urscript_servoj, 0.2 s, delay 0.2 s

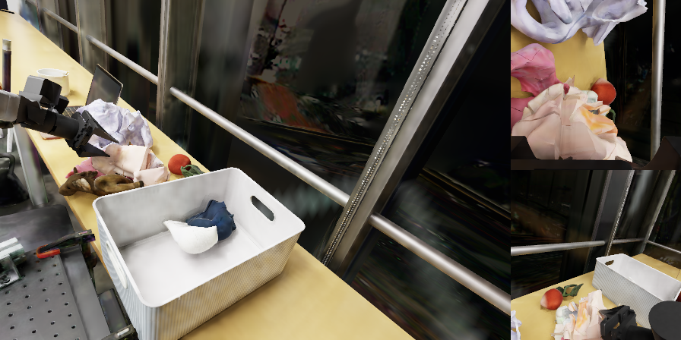R joints 52 129 100 -8 35 -58, 450 370 143, 86 16 -49, 50 -6 86, 47. Camera 281 -387 560, 62 62 -49, 77 -60 22
servoj([0.9105, 2.2458, 1.7384, -0.1312, 0.6141, -1.0149])
rq_move(94)

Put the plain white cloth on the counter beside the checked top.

servoj([0.9067, 1.9890, 1.6340, -0.3096, 0.5873, -0.8559])
rq_move(79)
